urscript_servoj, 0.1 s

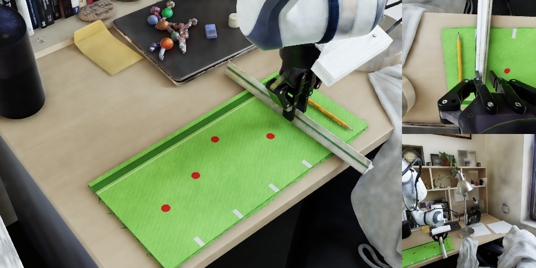R joints 5 32 9 -116 -9 149 -31, 578 151 33, 0 0 -100, -77 64 0, 27. Camera -151 173 701, 69 13 -71, 18 -98 -1
servoj([0.0932, 0.5671, 0.1554, -2.0320, -0.1536, 2.5919, -0.5476])
rq_move(178)

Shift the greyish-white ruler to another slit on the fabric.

servoj([0.0945, 0.5770, 0.1535, -2.0146, -0.1518, 2.5869, -0.5508])
rq_move(179)
